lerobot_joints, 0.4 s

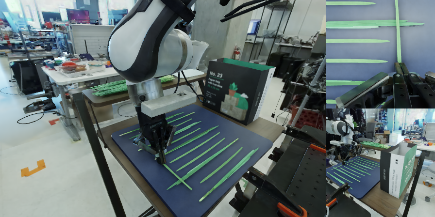R joints 20 56 -1 -88 7 122 14, 547 221 28, -38 -1 -92, -2 100 -1, 5. Camera 290 437 361, 68 -57 -46, -62 -78 4
{"j1.pos": 19.8, "j2.pos": 55.6, "j3.pos": -0.6, "j4.pos": -87.5, "j5.pos": 7.0, "j6.pos": 122.2, "j7.pos": 14.0, "grip.pos": 6}

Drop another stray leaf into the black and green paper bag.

{"j1.pos": 18.7, "j2.pos": 43.0, "j3.pos": -2.2, "j4.pos": -97.9, "j5.pos": 5.7, "j6.pos": 123.1, "j7.pos": 12.6, "grip.pos": 0}
